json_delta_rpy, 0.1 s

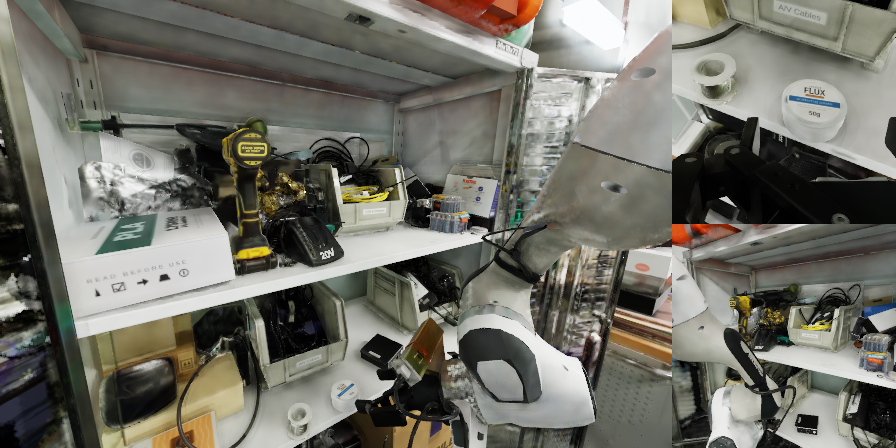R 637 123 59, 78 43 -46, 48 -87 0, 88. Camera 265 396 490, 86 -46 -21, -47 -88 1

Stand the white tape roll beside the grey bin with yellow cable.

{"arm": {"position": {"x": 9.4, "y": 4.9, "z": -7.3}}}
